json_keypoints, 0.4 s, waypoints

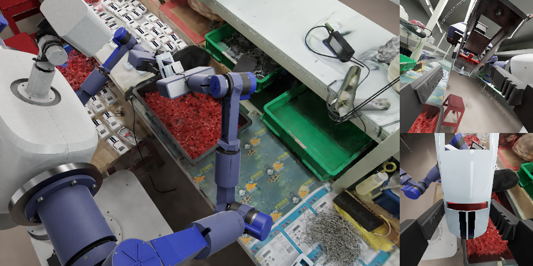R 401 29 366, 3 77 -64, 99 -12 -10, 51. L 407 89 341, -7 -94 33, -84 23 49, 60. Camera 111 -485 1023, 31 40 -86, 80 -61 1
{"right": {"points": [396.9, -63.8, 442.1, 365.5, 32.9, 369.2, 435.6, 24.3, 362.0]}, "left": {"points": [415.1, 202.3, 301.9, 373.4, 98.5, 360.9, 440.5, 79.9, 321.4]}}

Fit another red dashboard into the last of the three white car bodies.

{"right": {"points": [401.4, -42.3, 466.4, 371.0, 32.3, 372.6, 430.3, 24.9, 366.7]}, "left": {"points": [417.4, 206.2, 320.4, 360.8, 94.8, 351.3, 453.3, 84.4, 341.6]}}
